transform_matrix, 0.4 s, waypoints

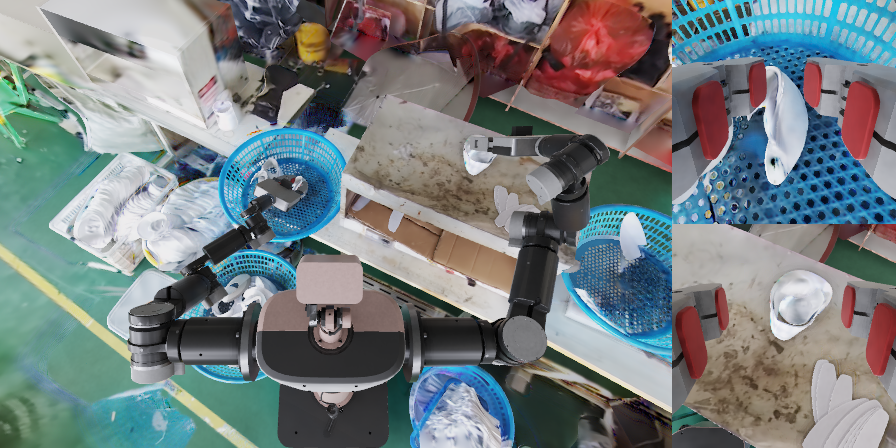R 545 -462 197, 67 0 -74, 0 -100 0, 106. L 725 147 -266, 71 -28 -64, -49 -86 -16, 39. Camera -165 -9 1028, 47 0 -88, 0 -100 0
right matrix: 0.741 0.002 0.672 0.545 0.005 -1.000 -0.001 -0.462 0.672 0.004 -0.741 0.197; gripper: 0.106
left matrix: 0.508 -0.486 0.711 0.725 -0.426 -0.859 -0.283 0.147 0.749 -0.159 -0.643 -0.266; gripper: 0.039

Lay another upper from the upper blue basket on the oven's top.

right matrix: 0.741 0.003 0.671 0.545 0.005 -1.000 -0.001 -0.462 0.671 0.004 -0.741 0.197
left matrix: 0.471 -0.525 0.709 0.740 -0.458 -0.832 -0.312 0.146 0.754 -0.178 -0.632 -0.286
